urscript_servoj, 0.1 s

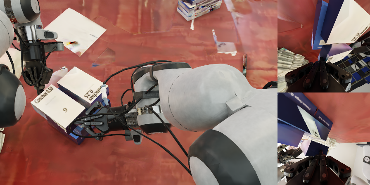R joints 31 18 0 -133 111 120 8, 421 161 158, 3 95 -30, -94 -8 -33, 0. L joints -7 42 14 -73 -12 69 31, 524 304 171, -69 -13 -71, -23 -89 39, 0. Camera -13 -47 953, 58 2 -82, 3 -100 0
servoj([0.5463, 0.3114, -0.0043, -2.3172, 1.9411, 2.1017, 0.1399]) # right
rq_move(255) # right
servoj([-0.1188, 0.7310, 0.2438, -1.2823, -0.2064, 1.2120, 0.5430]) # left
rq_move(254) # left

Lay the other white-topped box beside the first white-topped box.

servoj([0.5147, 0.4243, -0.0198, -2.1886, 1.9381, 2.0323, 0.1277]) # right
servoj([-0.1210, 0.8537, 0.2156, -1.1331, -0.2494, 1.1734, 0.5076]) # left
rq_move(255) # left
